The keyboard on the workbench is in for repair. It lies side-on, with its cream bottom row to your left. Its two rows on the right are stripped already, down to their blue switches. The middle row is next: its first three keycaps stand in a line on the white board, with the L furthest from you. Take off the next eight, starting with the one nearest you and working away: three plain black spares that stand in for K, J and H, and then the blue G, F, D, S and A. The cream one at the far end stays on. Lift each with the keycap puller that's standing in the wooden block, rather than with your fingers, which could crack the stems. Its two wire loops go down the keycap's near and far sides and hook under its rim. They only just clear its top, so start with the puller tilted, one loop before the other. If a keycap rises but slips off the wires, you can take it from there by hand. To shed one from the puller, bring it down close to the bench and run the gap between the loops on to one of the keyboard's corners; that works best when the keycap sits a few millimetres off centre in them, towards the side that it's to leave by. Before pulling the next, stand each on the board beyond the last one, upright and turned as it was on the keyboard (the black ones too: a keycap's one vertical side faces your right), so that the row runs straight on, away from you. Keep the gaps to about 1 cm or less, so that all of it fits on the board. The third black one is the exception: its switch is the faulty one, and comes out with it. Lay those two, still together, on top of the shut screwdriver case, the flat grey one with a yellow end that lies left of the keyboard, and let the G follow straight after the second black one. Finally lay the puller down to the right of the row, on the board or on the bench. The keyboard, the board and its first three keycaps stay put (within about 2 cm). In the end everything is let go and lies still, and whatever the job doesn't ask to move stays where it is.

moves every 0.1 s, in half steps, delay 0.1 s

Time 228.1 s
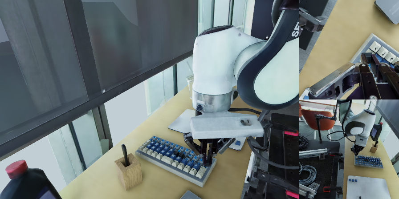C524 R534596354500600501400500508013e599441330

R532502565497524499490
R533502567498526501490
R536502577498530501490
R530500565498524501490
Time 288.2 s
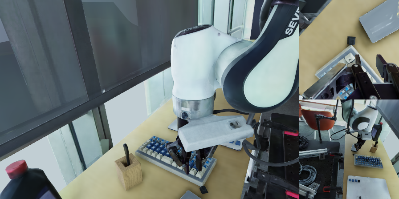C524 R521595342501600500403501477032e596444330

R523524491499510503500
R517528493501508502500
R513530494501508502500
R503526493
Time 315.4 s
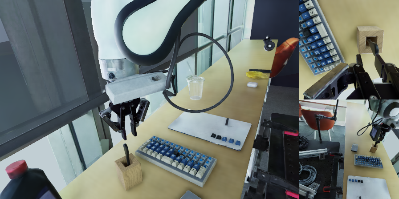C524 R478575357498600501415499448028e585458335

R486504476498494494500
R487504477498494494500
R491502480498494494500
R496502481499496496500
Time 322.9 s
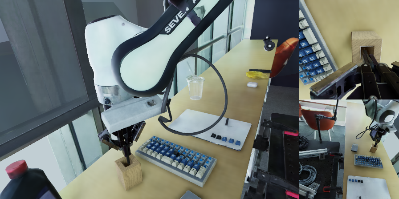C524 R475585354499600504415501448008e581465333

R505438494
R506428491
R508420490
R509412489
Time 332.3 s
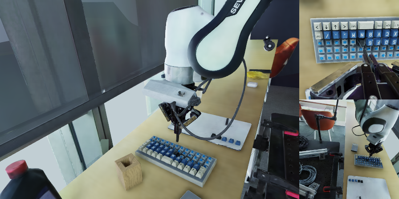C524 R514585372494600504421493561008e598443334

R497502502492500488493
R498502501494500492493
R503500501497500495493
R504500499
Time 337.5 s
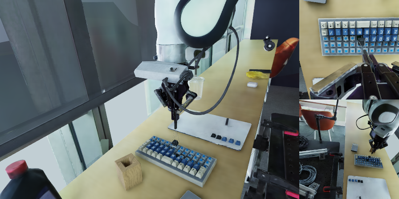C524 R513573372499600499421500561008e602439333

R497506502
R495504503
R493504505
R495504506
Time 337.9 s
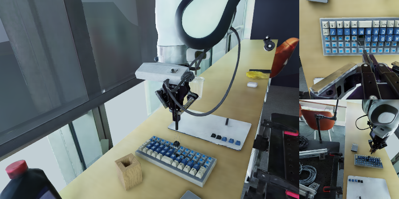C524 R514573372500600499421501561008e602439333

R493504505
R493504505
R492502503
R492502503
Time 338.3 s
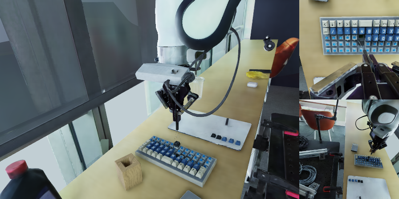C524 R514573372500600499421501561008e602439333

R492500503
R492500503
R496500501
hold
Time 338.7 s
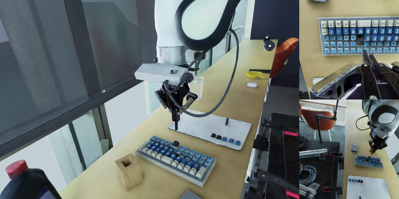C524 R514573373500600500421500561008e601440333

hold
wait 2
R507500485500490500493
R513500469500480500493
R523500445500464500493
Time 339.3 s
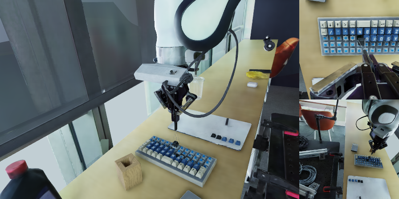C524 R513574372500600500420500560008e601440333

R534498426500454500493
R545494414498448501493
R552488409498444501493
R557482410498444501493
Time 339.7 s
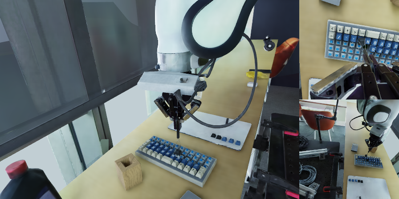C524 R515576361500600501408500540008e602438330

R560480411498442501493
R561482412498442501493
R561482415498442501493
R561488415498442501493
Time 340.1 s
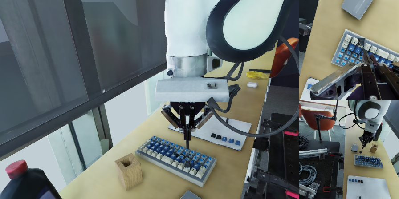C524 R520575349500600500401500514008e606435327

R558492419498446501493
R550494442498458501493
R540508466500472500493
R530520484501482502493
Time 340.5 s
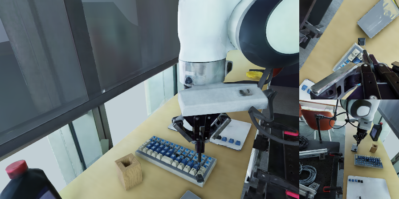C524 R524576338501600500400501493008e609433325

R524528493501486502493
R521528495498488501493
R517530496498492501493
R513526498498494501493
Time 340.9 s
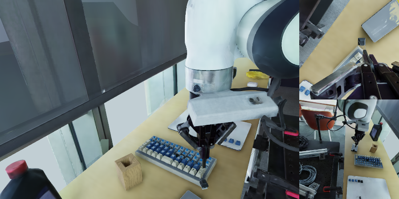C524 R526580338500600500401500489008e608433325

R512524499
R512522499
R512520499
R511520502
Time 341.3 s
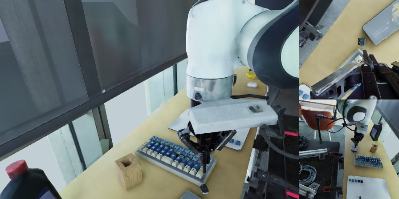C524 R526584337500600500401500489008e606435325

R511516502
R509510503
R509504503
R509500503
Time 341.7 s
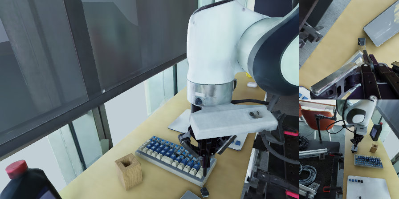C524 R526586337500600500401500489008e605436326

R508498504
R508498504
R509498503
R509498503
R508498502
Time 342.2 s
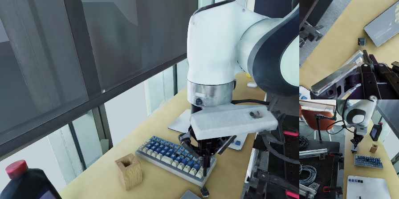C524 R527586337500600500401500488008e604436326

R506498501
R503496501
R503494501
R503494501
R503496501
R502496499
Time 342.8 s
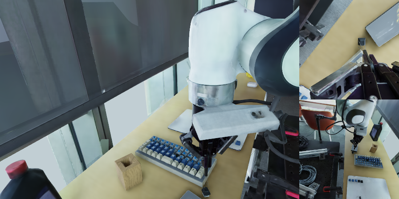C524 R527586338500600500401500487008e605435326

hold
hold
hold
hold
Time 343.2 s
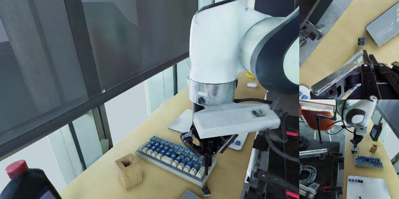C524 R528585338499600500401499487008e605435326

hold
R498504504
R497506509
R496508512
R495508513
R493510515
R492510510
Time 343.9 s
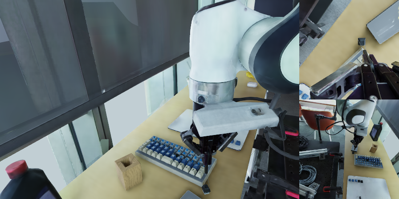C524 R528585340499600500401499487008e605435326

R493510507
R492510503
R491510501
R491510501
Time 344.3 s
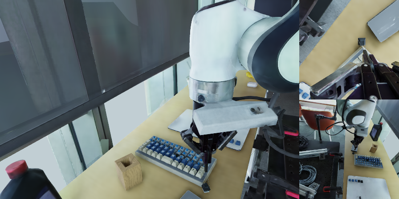C524 R528586340499600500401499487008e605435327

R491510501
R491510501
R491508501
R491506501
R491504501
R494502502
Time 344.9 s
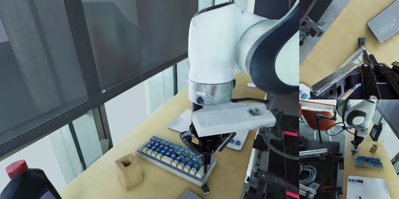C524 R528587340500600500401500487008e604436327

hold
hold
hold
hold
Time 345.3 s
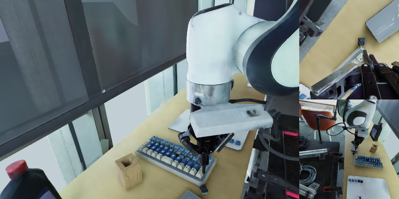C524 R527587341500600500401499487008e604436327

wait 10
R501498504
R500500510
R500500514
R500500517
R497500514
R497500507
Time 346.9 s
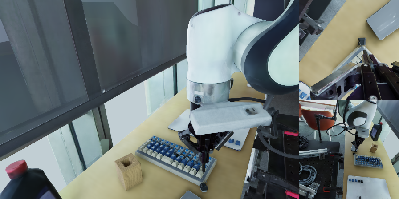C524 R527587343500600500401499487008e604436328

R495500503
R496500501
R496500501
R496500501
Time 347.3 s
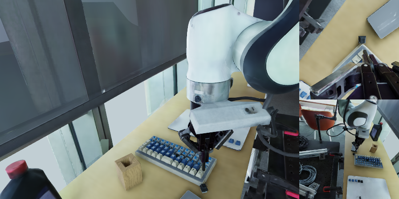C524 R527587343499600500401499487008e604436328

R497500502
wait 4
R498486501
R500472500
R492448503501496497493
R487426502501494497493
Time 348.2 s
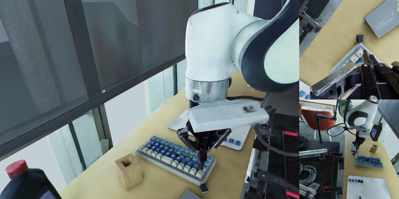C524 R526586343499600500401499487008e604436328

R461424507501486497493
R444432510501480497493
R431448509499476496493
R424464509499474496493
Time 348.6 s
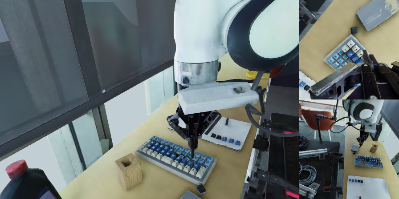C524 R519576346498600501402498480008e607434327

R417474510499472496493
R413482511498472494493
R408486514498472494493
R405486517498470494493
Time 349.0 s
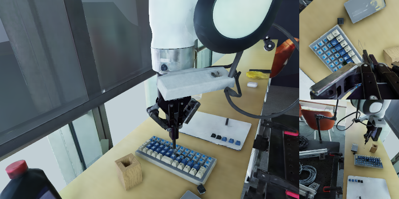C524 R506569348498600500406498465008e603438328

R406486518499470496493
R404490519499474496493
R404492519501476494493
R412496517501480494493
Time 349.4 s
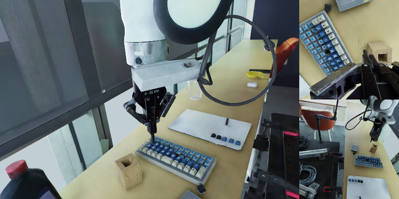C524 R492566350498600499412498453008e596444331

R419506516501486494493
R430514514502490496493
R441516513502494496493
R452516511504496495493
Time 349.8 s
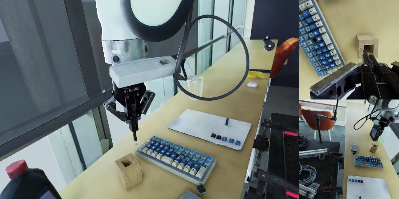C524 R482565352498600499415497448008e591450332

R464512508504498495493
R473514504504498495493
R481516501504498495493
R486520500504498495493
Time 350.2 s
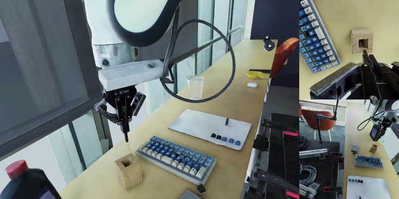C524 R477567354498600498415497448008e587455333

R488520501504498495493
R490520500504498495493
R490518500504498495493
R493514497504500495493
